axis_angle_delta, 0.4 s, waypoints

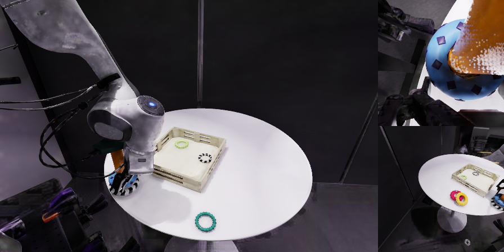R 373 12 38, -13 37 -92, 95 30 -1, 87. Camera 185 -486 528, 61 63 -48, 72 -69 -1

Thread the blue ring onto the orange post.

position: 0.0 0.1 0.0; rotation: 0.67 0.07 -0.74 0.1; gripper: 8.8
